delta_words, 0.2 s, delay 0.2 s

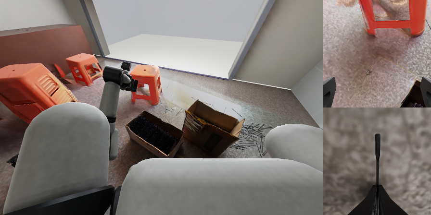R 557 762 -57, -1 100 -1, -8 0 100, 2. L -210 345 534, -11 66 74, 98 21 -4, 89. Base. Camera 774, 0 71 71, 100 0 0

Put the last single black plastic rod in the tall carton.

R right 4 up 1 away 3 tipaway 0 close 2 L right 0 tipaway 0 close 1 B500500500
